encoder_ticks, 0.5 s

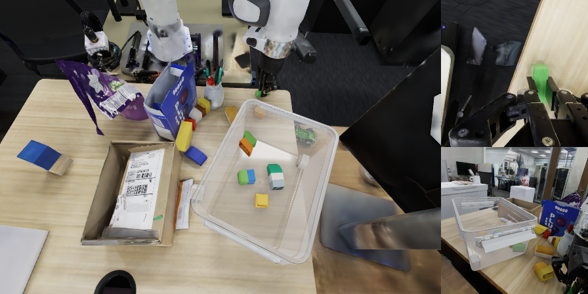R joints 27 7 24 -149 -8 156 135, 265 349 17, 0 0 -100, 97 25 0, 16. Camera 753 194 554, -46 1 -89, 1 100 1
2357,2127,2322,353,1956,3822,3581,16

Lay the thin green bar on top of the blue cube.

2350,2038,2341,347,2042,3750,3523,0
